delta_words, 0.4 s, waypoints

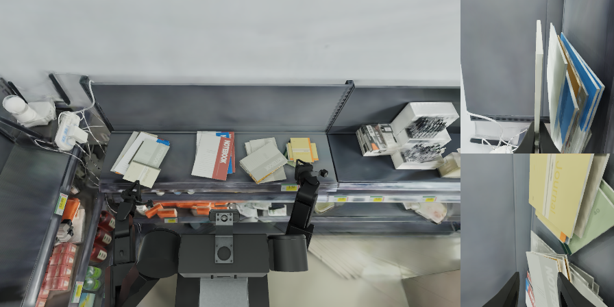R 353 1137 602, -13 43 89, 7 90 -42, 33. L -402 1167 509, 17 -2 98, -1 100 2, 3. Camera 1238, 2 87 50, 100 -3 0

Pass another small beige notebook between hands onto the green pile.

R left 116 up 13 near 20 tipaway 13 ccw 18 tipleft 5 open 1 L right 141 up 24 away 5 cw 7 close 3
